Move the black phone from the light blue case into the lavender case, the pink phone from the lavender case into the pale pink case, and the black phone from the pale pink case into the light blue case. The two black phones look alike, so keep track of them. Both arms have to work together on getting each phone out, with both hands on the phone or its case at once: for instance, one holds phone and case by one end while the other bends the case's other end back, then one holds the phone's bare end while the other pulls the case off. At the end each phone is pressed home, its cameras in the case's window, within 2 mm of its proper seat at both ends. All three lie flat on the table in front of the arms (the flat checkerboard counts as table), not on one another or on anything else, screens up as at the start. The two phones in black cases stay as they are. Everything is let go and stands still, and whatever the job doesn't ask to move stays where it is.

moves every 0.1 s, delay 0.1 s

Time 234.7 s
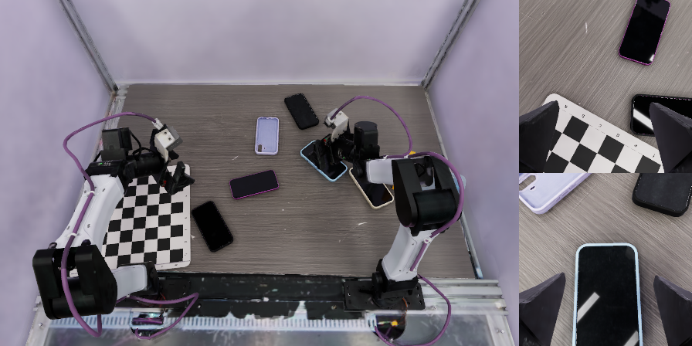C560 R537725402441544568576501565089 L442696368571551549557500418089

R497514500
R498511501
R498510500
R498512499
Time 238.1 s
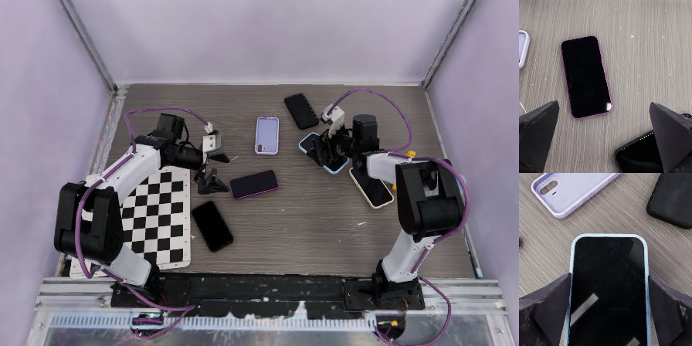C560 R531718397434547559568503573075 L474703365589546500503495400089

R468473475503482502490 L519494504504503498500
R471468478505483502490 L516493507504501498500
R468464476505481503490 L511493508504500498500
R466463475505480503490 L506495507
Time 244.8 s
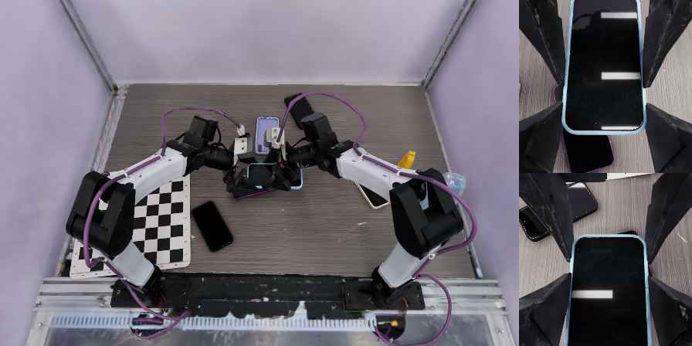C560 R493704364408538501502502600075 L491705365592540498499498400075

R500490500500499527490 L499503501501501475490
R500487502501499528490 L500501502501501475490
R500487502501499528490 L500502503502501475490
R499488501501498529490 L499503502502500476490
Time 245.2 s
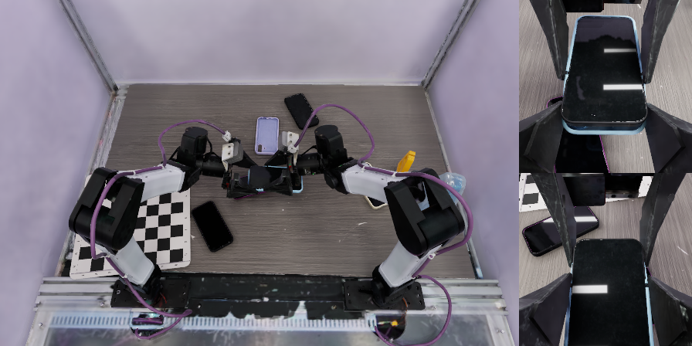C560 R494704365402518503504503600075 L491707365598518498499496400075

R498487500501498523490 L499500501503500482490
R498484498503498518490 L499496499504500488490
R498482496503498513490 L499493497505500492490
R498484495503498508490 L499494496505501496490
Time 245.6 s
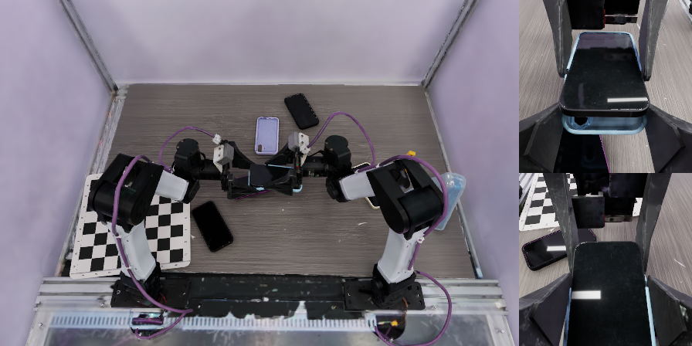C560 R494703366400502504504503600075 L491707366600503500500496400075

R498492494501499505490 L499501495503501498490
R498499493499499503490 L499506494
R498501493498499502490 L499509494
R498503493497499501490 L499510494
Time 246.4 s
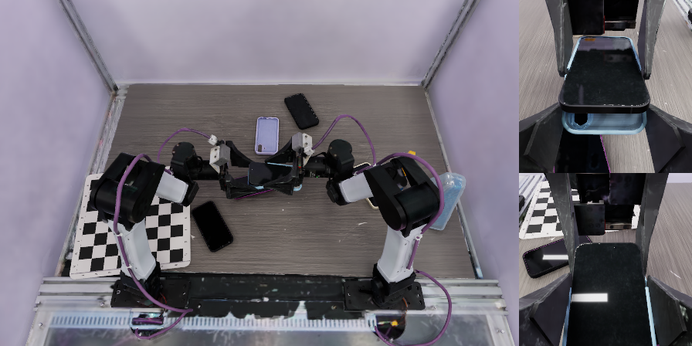C560 R494701366400498503503501600075 L490707366600501499499498400075

R499496498 L500503499
R499497499 L500503499
R499497499 L500503500
R499497499 L500503500
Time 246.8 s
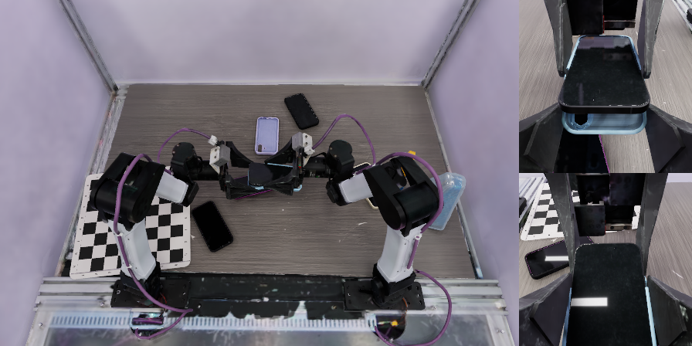C560 R494701365400498503503503600075 L490707365600501499499498400075

R499497499 L500503500
R499498499 L500503500
R499498499 L500503500
R499498499 L500503500
R499498500 L500503501
R499498500 L500503501
R499498500 L500503501
R499498500 L500503500
R499498500 L500503501
R500498500 L500503500500499501515
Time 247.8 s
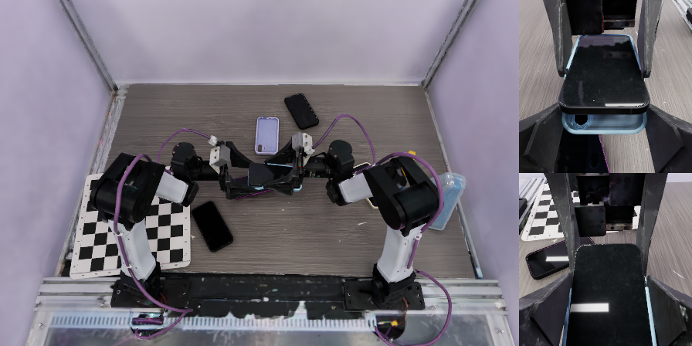C560 R494701365400498503503503600075 L490707365600501499499498400075

R500498500 L500503501500499501515
R499498500 L500503501500499501515
R503501506502502499490 L500498503
R506503510501505499490 L500494505
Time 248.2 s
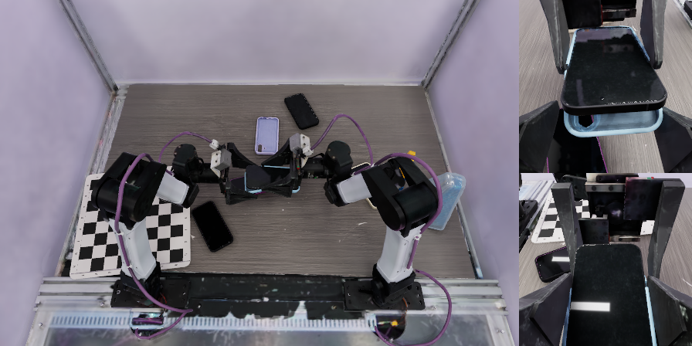C560 R492700362400496498498503600075 L490709364600502496496500400090

R506504510501505498490 L500493505
R504505509500505498490 L500492504
R504506508499504498490 L500491504499498502500
R503507507499503499490 L501489503499499505500
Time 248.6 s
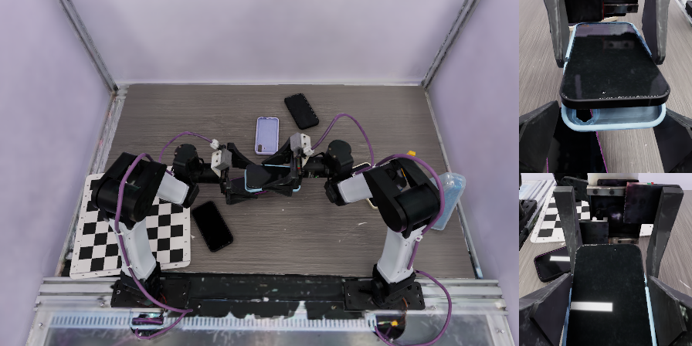C560 R493699363400497499499501600075 L490710364600503498498497400090

R502506506499503499490 L501485502501500512500
R501504504 L502482503503501517500
R500504502 L502484502502501523500
R499504501 L500493497499501527500
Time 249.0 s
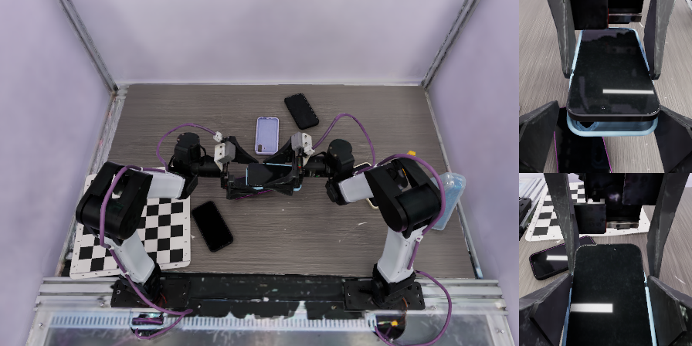C560 R493700365400497502502501600075 L491702366599514500500501400090

R499503499 L496501494497500530500
R499503497 L493503493496500531500
R499503497 L492500492498500530500
R499503497 L491497492498501528500
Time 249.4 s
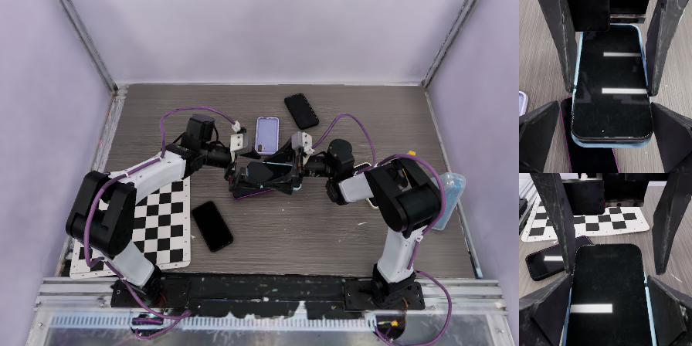C560 R493700365400497503503501600075 L493700367591541500500499400090

R500503498 L494498492499501522500
R500503498 L496500493498501516500
R500503498 L497504494498501510500
R500503498 L498504497498501505500
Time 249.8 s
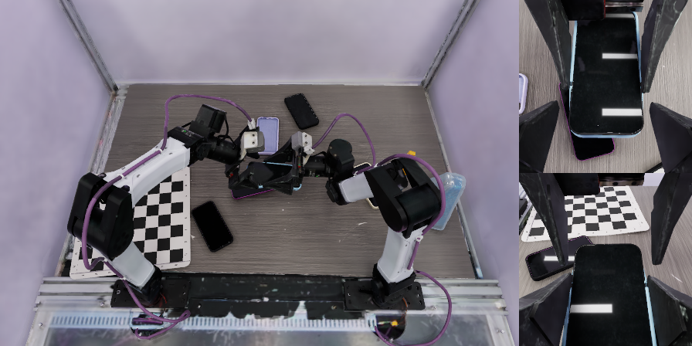C560 R493700365400497503503501600075 L491699365582557499500499400090

R500502499
L502498502
L504497503
L504496504502502498500
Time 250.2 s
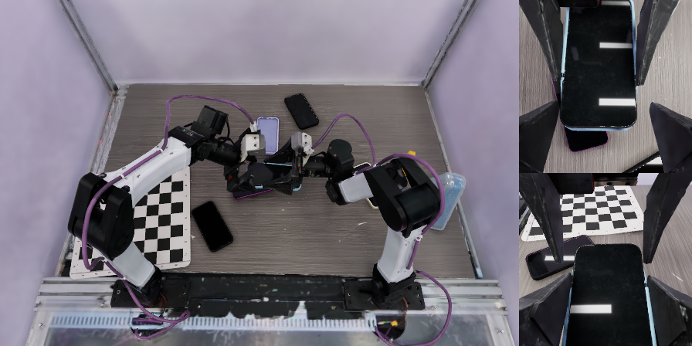C560 R493700365400498503503502600075 L490701364580560499501497400090

L504496503502502498500
L503496502
L503496501
L503497500
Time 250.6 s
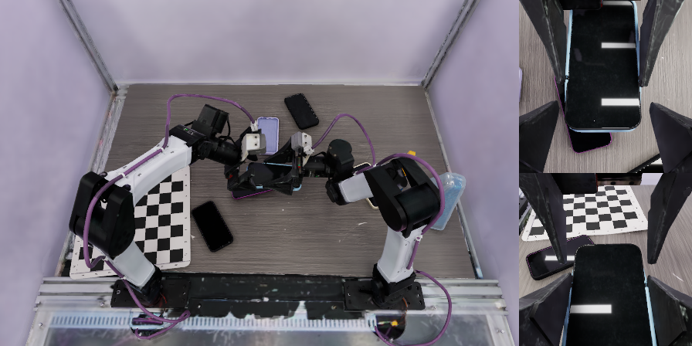C560 R493700365400498502502502600075 L491700365580559499500499400090

L502498499
L502499499
L502499499
L502499499
hold
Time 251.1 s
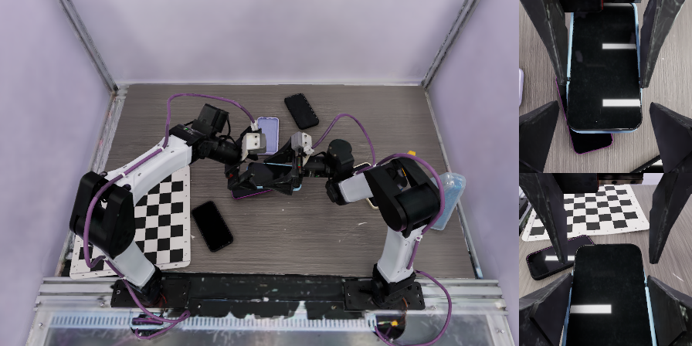C560 R493700365400498502502502600075 L491700365581559499499499400090

hold
hold
hold
L499499500
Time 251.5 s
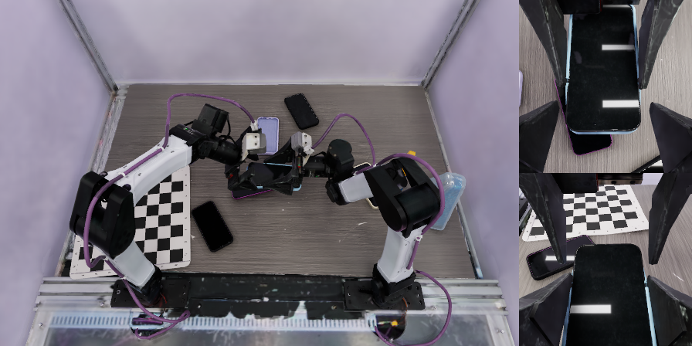C560 R493700365400498502502502600075 L491700365581558498499499400090

L497499500
L497500500
L497500500
L498500499
L498500499
L498500499
L498500499
L498500499
L498500499
L498500499
hold
L498500499
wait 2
L497500499
L495500499
L496500499
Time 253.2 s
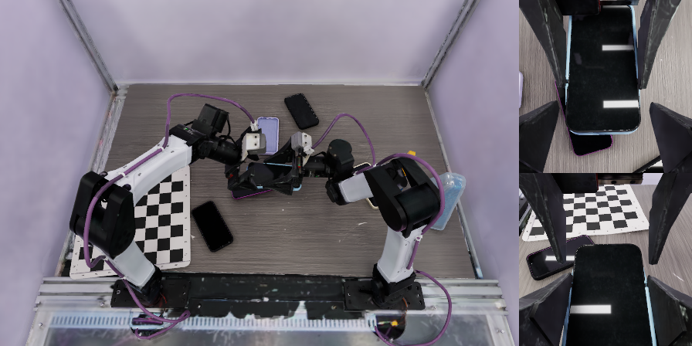C560 R493700365400498502502502600075 L491700365581558498498499400090

L497500499
L499499498
L499499498
L499499498
L499499498
L499499498
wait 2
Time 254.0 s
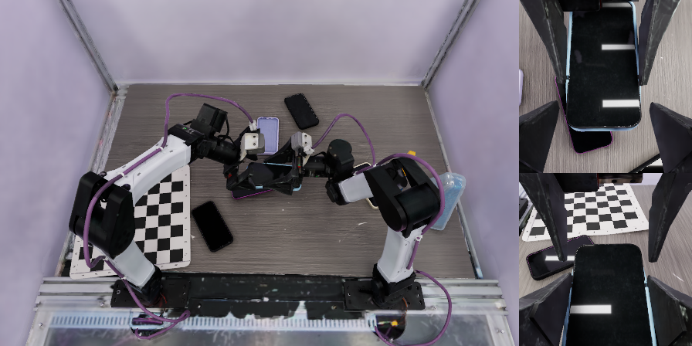C560 R493700365400498502502502600075 L490699365581558498498499400090

hold
L500502499
L500503499499500501466
L500502500499500501466
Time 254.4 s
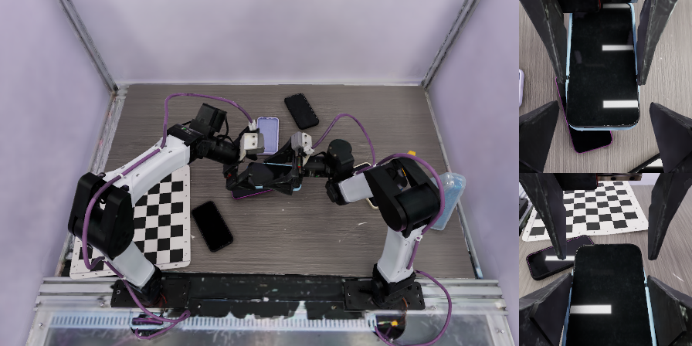C560 R493700365400498502502502600075 L490699365581558498498499400085

L500502500499500501475
L500502500499500500485
L500502500499500500485
L500502500499500500485
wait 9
R500501500 L501498500499500503490
L502495500499500506490
L504492500500500510490
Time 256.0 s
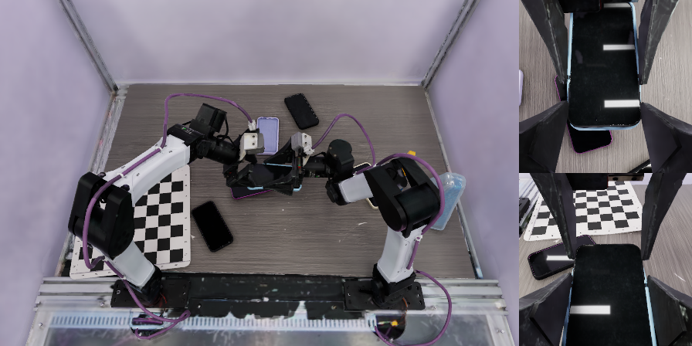C560 R493701365400498502502503600075 L490699365581558497498498400071

L504488500500500513490
L504487500502499514490
L504486500502499513490
L503487500502499511490
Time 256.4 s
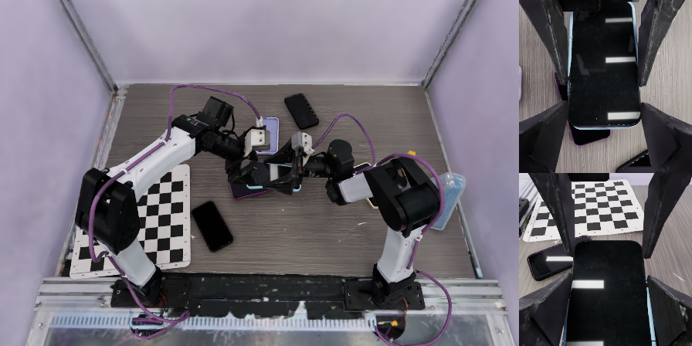C560 R493700365400497502502502600075 L491697365574567496498497400071

L502487500502499509490
R500502500 L498487500502499506490
R500502500 L495488500502499505490
R505504500 L490488500502499504490
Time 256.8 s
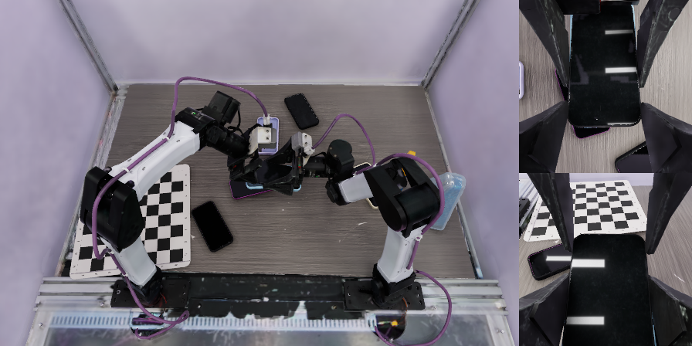C560 R493700364400497502502502600075 L492695365571570496498497400071

R511505501 L486486499502499504490
R517508501 L482484499502500503490
R522508503500501499490 L478481500503499503490
R524508503 L475476501503499502490
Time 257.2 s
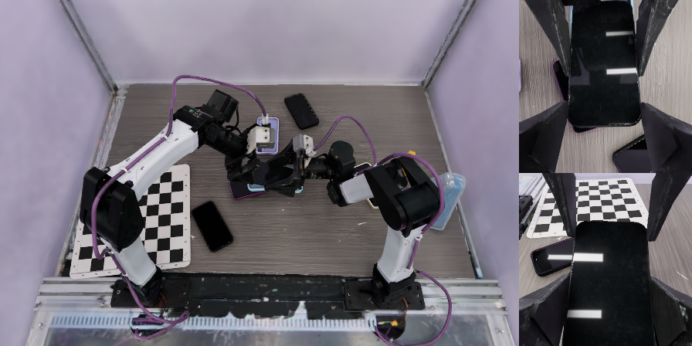C560 R496702364400498501501502600075 L489694364570571494498494400072

R524508502500500498490 L474472500504500501490
R524509501500501498490 L474466499506501500490
R525510500500502497490 L476462499507501499490
R520509497498509496490 L479461497507502498490
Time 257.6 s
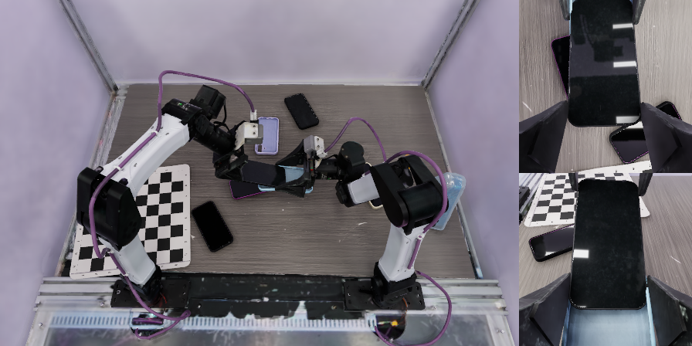C560 R504705365400499503503501600075 L480693365567574494501491400072

R515507495498515496490 L482460497508502497490
R510502494498520496490 L492468502508499496490
R508500499499525496490 L500475507508496495490
R507503502499528496490 L510484517509489493490
